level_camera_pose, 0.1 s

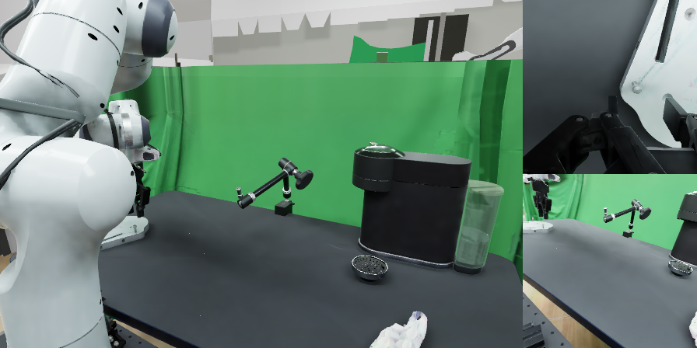R -397 414 984, 0 100 0, -84 0 54, 42. Camera 505, 0 28 96, 100 0 0
R401603496500600500416500554042

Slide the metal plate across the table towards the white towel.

R400610495500600500416500554042
